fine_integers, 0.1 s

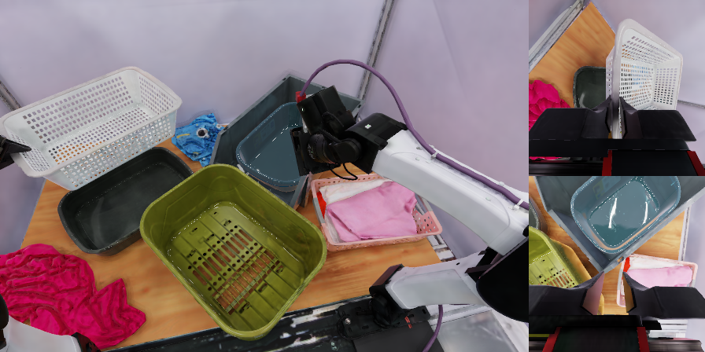R 302 -202 223, 72 1 -70, 6 -100 5, 38. L 406 406 298, 79 -3 -61, 45 -66 61, 13. Camera -121 -3 717, 63 -14 -76, -21 -98 0
30241,-20151,22326,28722,1176,12107,3788,40560,40640,29800,22969,10265,11131,1349

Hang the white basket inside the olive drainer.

26925,-23380,20178,28245,-2967,11020,3848,40253,40199,29795,23099,9670,10931,0
